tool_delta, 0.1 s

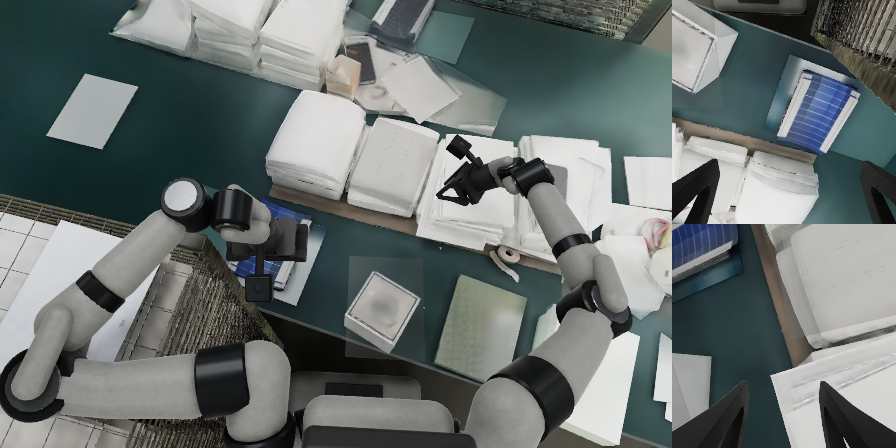R 250 1005 506, -64 76 11, 52 33 79, 44. L -117 823 286, 5 100 1, -100 4 3, 89. Camera 1212, 0 92 39, 100 0 0

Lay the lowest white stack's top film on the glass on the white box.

R512493592483476482501
